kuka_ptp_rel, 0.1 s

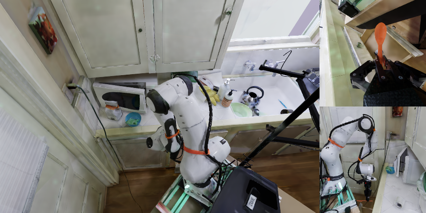R joints -13 39 -1 -148 -82 137 73, 200 -176 -107, -36 -63 -69, -11 76 -64, 19. Camera -25 336 1051, 41 -47 -78, -75 -66 0

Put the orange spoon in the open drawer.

PTP_REL {A1 0.01, A2 1.52, A3 -0.34, A4 0.92, A5 -1.14, A6 0.14, A7 0.19}
GRIP(0.0)
